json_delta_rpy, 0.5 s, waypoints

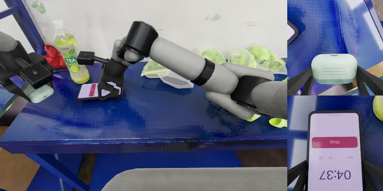R 431 211 26, -5 57 -82, 100 8 0, 78. L 355 362 91, -1 0 -100, -82 57 1, 60. Base. Camera 66 62 356, 71 2 -71, 0 -100 -3

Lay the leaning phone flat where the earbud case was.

{"right": {"position": {"x": -3.3, "y": 1.8, "z": -12.3}, "rotation": {"roll": -0.4, "pitch": 0.4, "yaw": -0.3}, "grip": 0.41}, "left": {"position": {"x": -0.2, "y": -0.2, "z": -0.5}, "rotation": {"roll": -0.5, "pitch": 0.2, "yaw": 0.1}, "grip": 0.21}, "base": {"forward": -0.2, "left": 0.1, "turn_left": 0.0}}
